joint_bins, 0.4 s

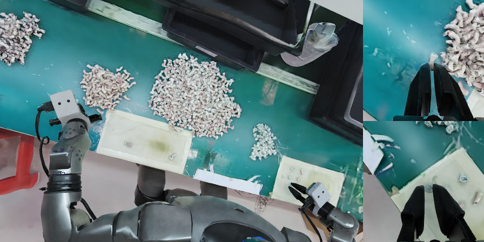R joints 39 -57 -29 2 17 -7 70, 97 -315 48, 29 48 -83, 80 -60 -6, 11. L joints 30 58 27 -5 -86 39 23, 158 397 37, 45 31 -83, 57 -82 0, 5. Camera 162 241 735, 6 -20 -98, 27 -94 20

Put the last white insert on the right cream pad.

119 137 136 145 113 112 116 14 128 128 128 128 128 128 128 6
